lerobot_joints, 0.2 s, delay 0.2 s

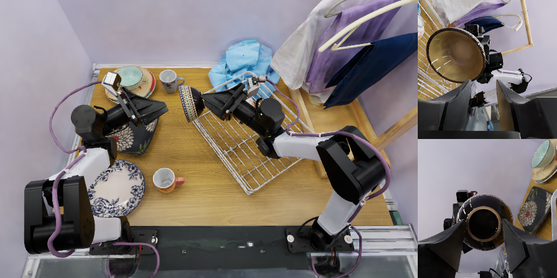R joints 33 103 50 63 -18 76, 372 40 249, 62 77 17, 32 -5 -95, 53. L joints 6 79 35 62 63 -89, 317 170 289, 52 -84 13, -31 -5 95, 38. Camera -111 42 853, 49 -1 -87, -1 -100 0
{"right_j1.pos": 33.3, "right_j2.pos": 103.3, "right_j3.pos": 50.4, "right_j4.pos": 63.1, "right_j5.pos": -18.2, "right_j6.pos": 76.1, "right_grip.pos": 62, "left_j1.pos": 5.6, "left_j2.pos": 78.9, "left_j3.pos": 35.3, "left_j4.pos": 61.7, "left_j5.pos": 63.0, "left_j6.pos": -89.0, "left_grip.pos": 44}

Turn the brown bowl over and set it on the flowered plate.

{"right_j1.pos": 33.2, "right_j2.pos": 103.1, "right_j3.pos": 50.4, "right_j4.pos": 62.6, "right_j5.pos": -18.3, "right_j6.pos": 75.8, "right_grip.pos": 16, "left_j1.pos": 5.2, "left_j2.pos": 80.3, "left_j3.pos": 35.1, "left_j4.pos": 62.1, "left_j5.pos": 62.3, "left_j6.pos": -88.7, "left_grip.pos": 45}
